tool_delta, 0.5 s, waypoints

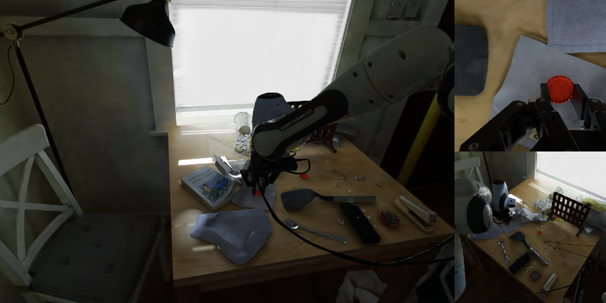R 127 596 712, 1 100 0, -98 1 -19, 30. Camera 646, 2 53 85, 100 -3 0

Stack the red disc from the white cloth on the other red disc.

R405308494499500500470
